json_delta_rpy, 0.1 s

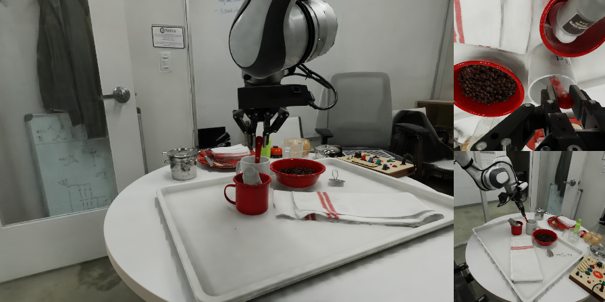R 627 128 166, 31 -18 -93, 47 88 -2, 18. Camera 117 497 310, 85 -46 -26, -48 -87 -3

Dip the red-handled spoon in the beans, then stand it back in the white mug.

{"arm": {"position": {"x": -1.6, "y": 0.6, "z": 21.4}, "rotation": {"roll": 0.5, "pitch": 1.2, "yaw": 0.4}, "grip": 0.00}}
